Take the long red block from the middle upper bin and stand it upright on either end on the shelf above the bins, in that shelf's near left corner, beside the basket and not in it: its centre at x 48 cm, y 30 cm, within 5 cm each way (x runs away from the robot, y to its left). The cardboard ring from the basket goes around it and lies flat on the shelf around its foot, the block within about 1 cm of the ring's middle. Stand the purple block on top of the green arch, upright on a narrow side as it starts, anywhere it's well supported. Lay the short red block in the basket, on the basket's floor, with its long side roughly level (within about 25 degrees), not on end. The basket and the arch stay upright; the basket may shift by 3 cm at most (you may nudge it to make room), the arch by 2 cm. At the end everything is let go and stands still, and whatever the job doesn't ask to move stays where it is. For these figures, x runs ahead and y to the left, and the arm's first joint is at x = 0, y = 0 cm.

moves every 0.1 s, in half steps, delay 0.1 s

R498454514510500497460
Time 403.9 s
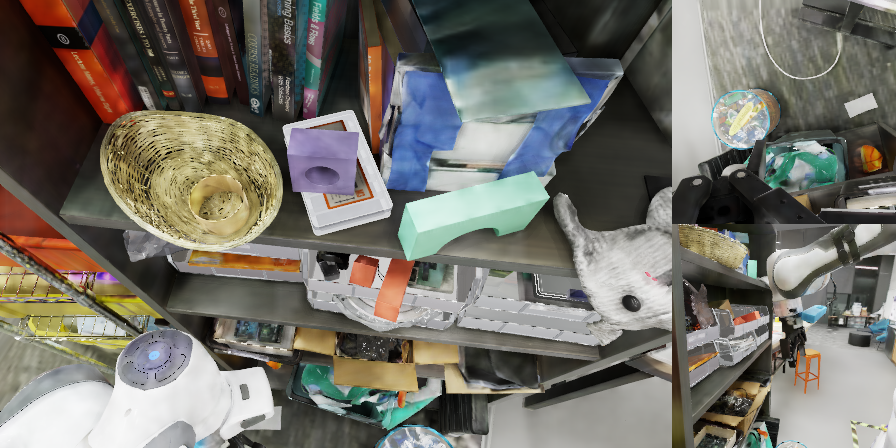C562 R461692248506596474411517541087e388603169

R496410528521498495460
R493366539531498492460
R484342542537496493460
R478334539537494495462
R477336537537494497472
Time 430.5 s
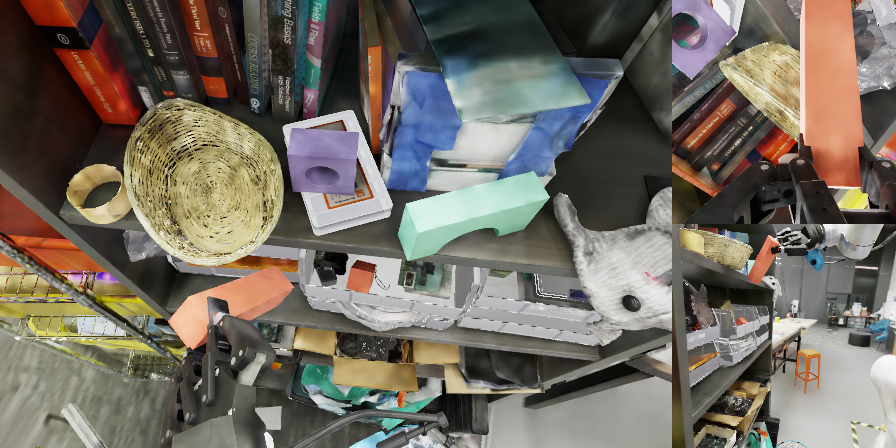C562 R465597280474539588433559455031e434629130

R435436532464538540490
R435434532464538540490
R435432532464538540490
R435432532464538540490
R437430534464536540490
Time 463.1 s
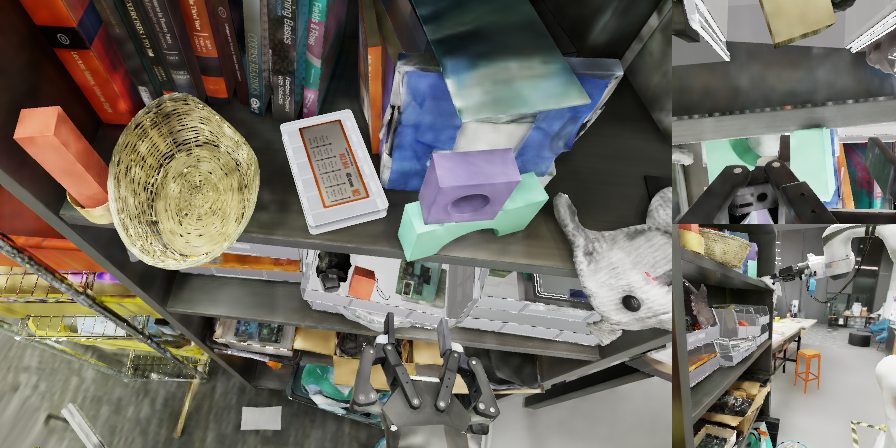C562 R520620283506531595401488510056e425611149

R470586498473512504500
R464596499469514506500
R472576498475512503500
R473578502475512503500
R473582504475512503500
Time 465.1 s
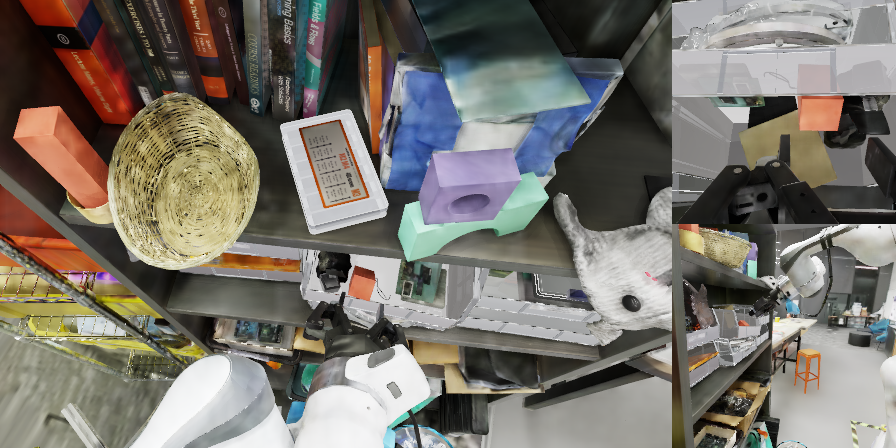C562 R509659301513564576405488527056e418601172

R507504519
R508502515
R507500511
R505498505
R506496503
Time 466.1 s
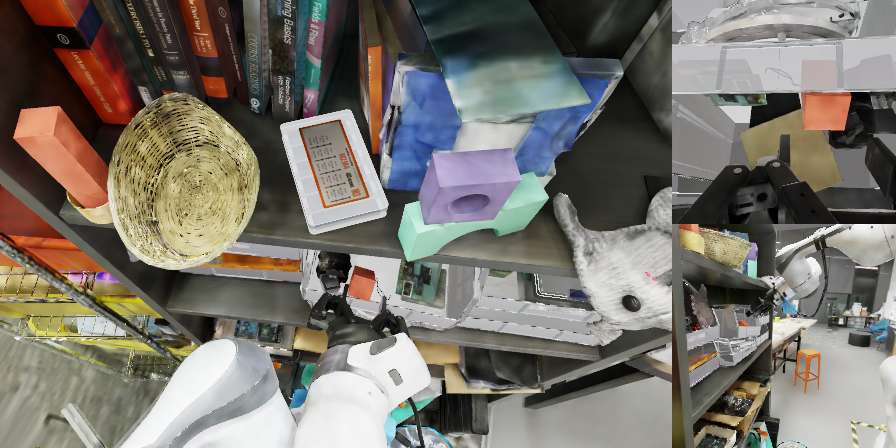C562 R511659304515564575405488529056e419601176

hold
R499518508498500500489
R498536518496500497489
R501544524496500497492
R502548527495500495500
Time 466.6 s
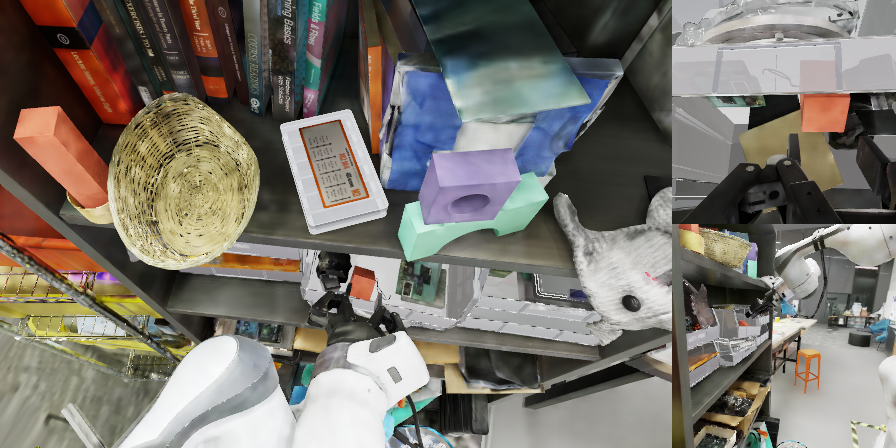C562 R510662306515564575405487529045e420601177

R505542523495498495500
R507532519497498495500
R509524519
R511518520
R512516518
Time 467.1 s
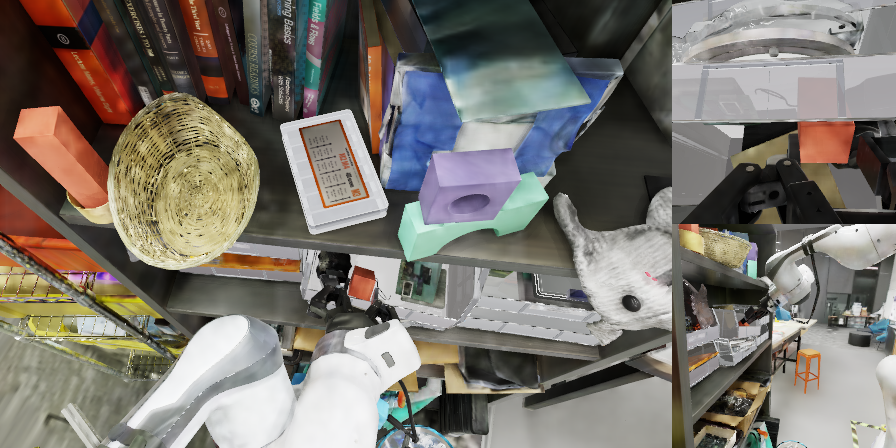C562 R510668310515565575405487530045e421601183

R512516518497498495500
R512514516497498495500
R512514516499498496500
R510514515
R510514514499496496500
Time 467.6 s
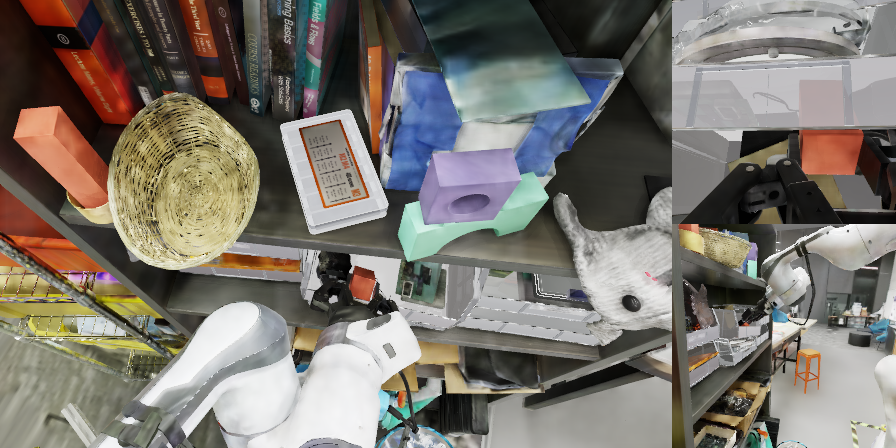C562 R511671313515565575406487530045e421601188

R509510509497496495500
R507506505497496495500
R506504503
R504502501
R502502500498496498460
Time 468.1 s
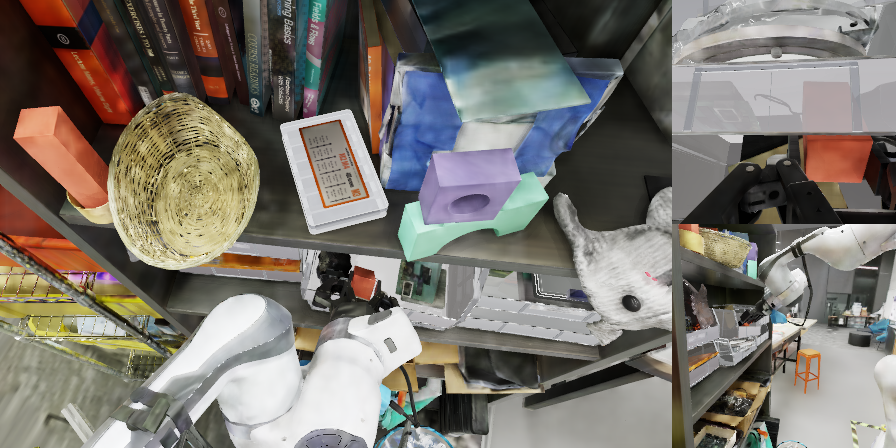C562 R512671314516565574405488530045e421601190

R502502500498496498460
R500502500500496498460
R500504500500498498467
R500504500500498500471
R500502500500498500471
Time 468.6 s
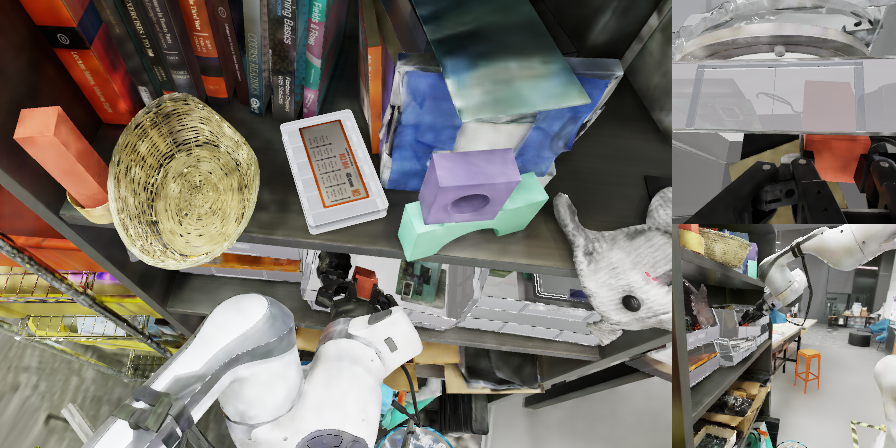C562 R512671314516565574405490529029e421601191

R500502500500500500471
hold
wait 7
R508470499504500499490
R516442500510500497490
R522416499516500498490
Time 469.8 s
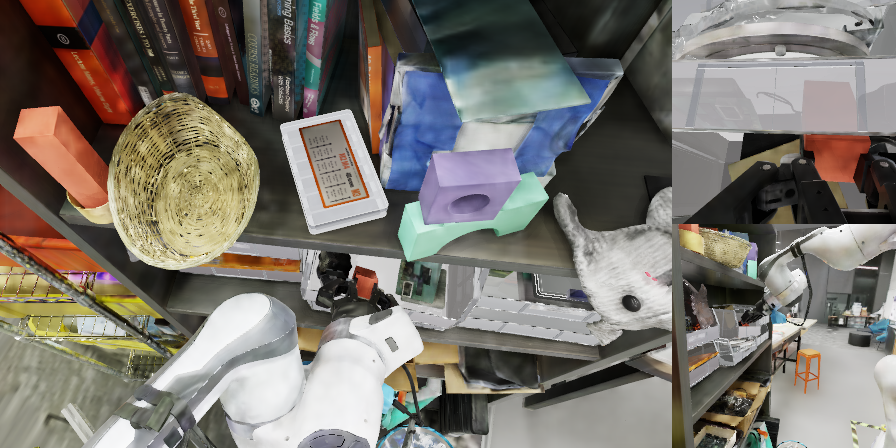C562 R513670314516564575405490529029e421601190

R525400497520500499490
R519396478520498499490
R511396463520496499490
R496416437514494500490
R483434415508492499490
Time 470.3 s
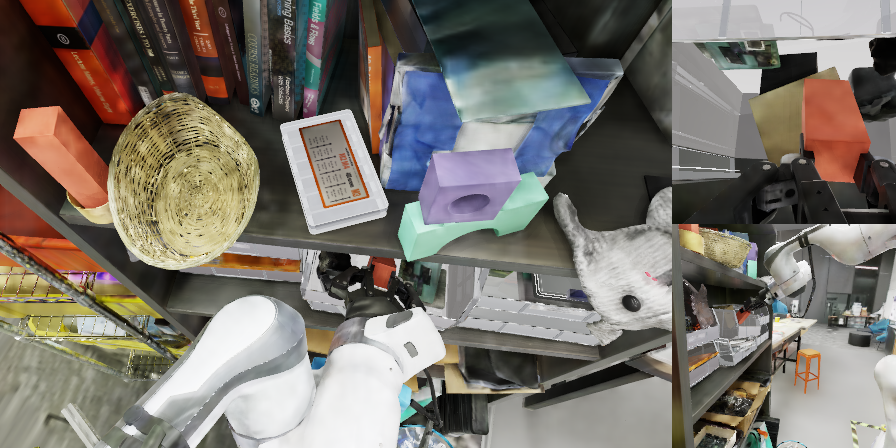C562 R519653312520555581405490530029e421601184

R471450401504492499490
R465466417504492503490
R457466417504492503490
R455462415502492502490
R454456409500494500490
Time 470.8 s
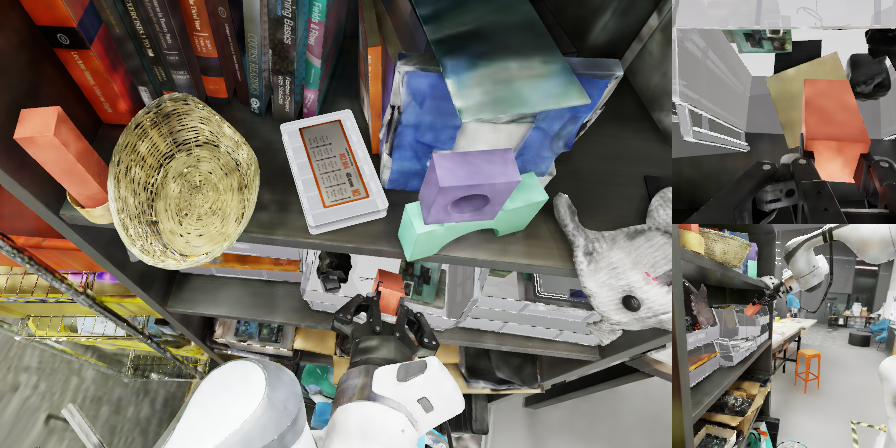C562 R518646298518553583404491527029e419602170

R460462424
R455432433
R450402441500494500490
R448372449500494498490
R452352453500494498490
